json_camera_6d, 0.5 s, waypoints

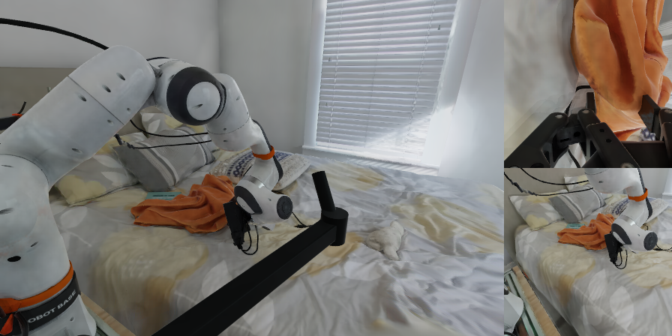R -82 187 1071, -52 21 83, -28 -96 7, 47. Camera 585, 0 -95 -32
{"arm": {"position": [-0.082, 0.187, 1.071], "rotation": [-0.806, 0.194, -0.560, -0.278, -0.958, 0.069], "gripper": 0.047}}

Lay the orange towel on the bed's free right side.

{"arm": {"position": [-0.086, 0.186, 1.076], "rotation": [-0.805, 0.191, -0.562, -0.278, -0.958, 0.072], "gripper": 0.000}}
